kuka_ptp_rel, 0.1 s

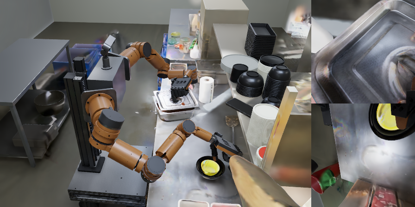R joints 153 -59 40 79 7 -73 -137, 768 -432 180, -32 -14 -94, -77 61 17, 76, tips -96 -68 154, -120 -145 155, -98 -166 151, -37 -90 42, -19 -109 34. L joints -107 -58 -99 77 -119 -101 -80, 494 266 124, 7 -2 -100, 24 -97 4, 0, tips -101 84 139, -95 110 136, -45 73 87, -37 90 43, -19 109 34. Torso joints 500. Base. Camera 516 -1545 1324, -9 82 -56, 99 11 0

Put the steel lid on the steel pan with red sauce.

R: GRIP(75.5)
L: PTP_REL {A1 0.44, A2 -0.22, A3 -0.28, A4 0.73, A5 0.00, A6 0.62, A7 0.16}
